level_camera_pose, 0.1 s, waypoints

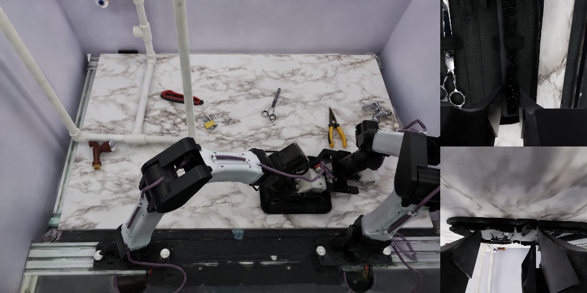R 321 927 429, -39 92 2, 4 3 -100, 84. L 201 917 358, 54 84 -1, 2 -2 -100, 22. Camera 942, 1 86 50, 100 -1 0
R580732357461592502504503400084 L550729339554584499502498400022

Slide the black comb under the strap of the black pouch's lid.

R581734356465594499504501400084 L551729339555583499502497400012
